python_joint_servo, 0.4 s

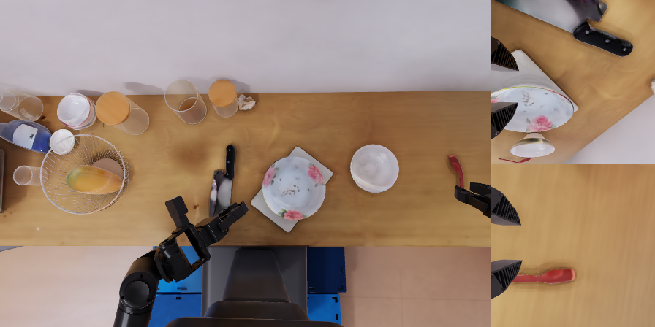R joints 32 -61 -30 -96 -29 55 40, 314 -610 107, 35 8 -93, 20 -98 -1, 40. L joints 37 15 -1 -135 85 49 30, 251 46 117, 48 -61 -63, 18 -63 76, 36. Camera 295 7 917, 11 3 -99, 2 -100 -3
right.servo_j([0.559, -1.056, -0.527, -1.669, -0.515, 0.965, 0.703])
right.gripper.move(0.040)
left.servo_j([0.654, 0.264, -0.015, -2.353, 1.484, 0.858, 0.519])
left.gripper.move(0.036)

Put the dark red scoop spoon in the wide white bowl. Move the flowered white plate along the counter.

right.servo_j([0.397, -1.151, -0.325, -1.468, -0.517, 0.898, 0.745])
right.gripper.move(0.037)
left.servo_j([0.561, 0.278, -0.153, -2.279, 1.597, 0.771, 0.694])
left.gripper.move(0.034)
